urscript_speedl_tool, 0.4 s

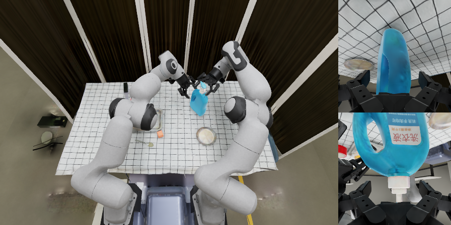R 195 876 695, -69 44 -57, 62 -5 -78, 85. L 154 970 744, 59 71 -38, 59 -6 80, 85. Camera 1114, 0 85 52, 100 0 0

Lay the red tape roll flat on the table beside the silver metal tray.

speedl(in_tool([-0.015, -0.005, -0.070, 0.03, 0.17, 0.06]), a=5) # right
rq_move(1) # right
speedl(in_tool([0.018, -0.015, -0.093, 0.01, 0.23, 0.00]), a=5) # left
rq_move(0) # left
